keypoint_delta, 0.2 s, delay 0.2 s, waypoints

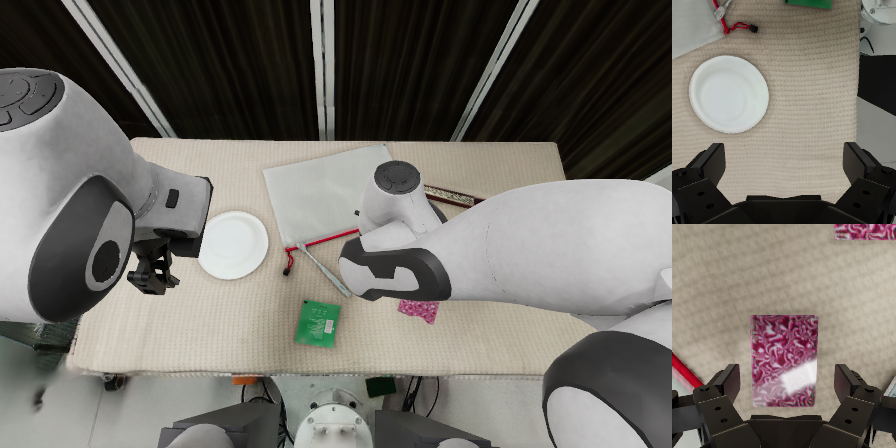R 107 797 270, 0 100 -3, -37 -3 -93, 70. L -218 523 176, -2 100 1, -6 1 -100, 85. Camera 835, 3 92 39, 100 -3 0

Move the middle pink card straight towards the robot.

R500523501497500497500500505
